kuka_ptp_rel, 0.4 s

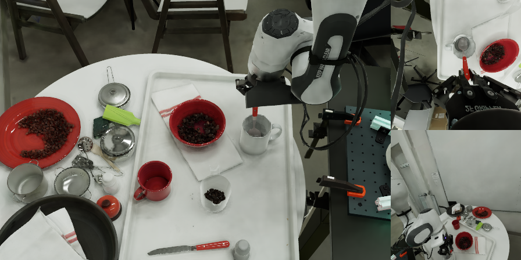R joints 3 27 -25 -152 -23 184 81, 384 -176 170, 5 -20 -98, 97 23 0, 18. Camera 441 567 1132, 8 -53 -84, -99 -14 0

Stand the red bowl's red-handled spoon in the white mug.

PTP_REL {A1 -0.21, A2 0.35, A3 0.18, A4 0.20, A5 0.05, A6 0.12, A7 0.15}
GRIP(46.4)
